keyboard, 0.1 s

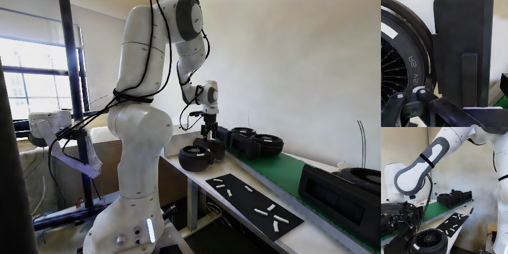R 119 261 907, 1 100 1, 64 -2 77, 86. Camera 381, 0 20 98, 100 -1 0

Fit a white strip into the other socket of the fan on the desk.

> d11 r5 s20 e8 x40
